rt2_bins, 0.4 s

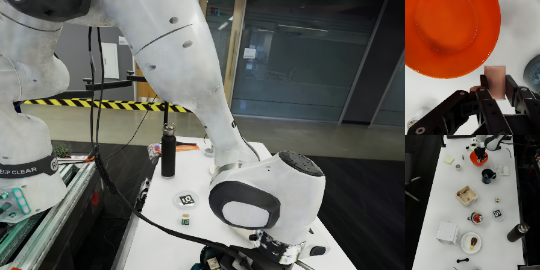R 564 -288 131, 2 -1 -100, -66 75 -2, 26. Camera 348 -519 615, 19 90 -38, 98 -16 10

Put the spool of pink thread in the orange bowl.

0 124 74 98 127 125 133 255
